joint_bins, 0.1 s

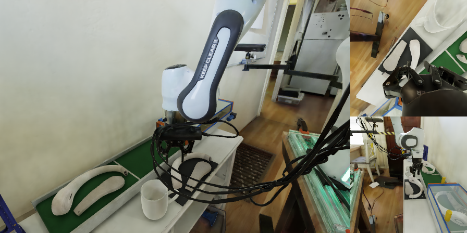R joints 16 32 -6 -131 8 164 70, 507 83 95, 1 -1 -100, 91 40 0, 53. Camera 318 571 514, 33 -85 -42, -93 -36 0

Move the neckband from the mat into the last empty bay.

126 134 130 132 128 131 126 155
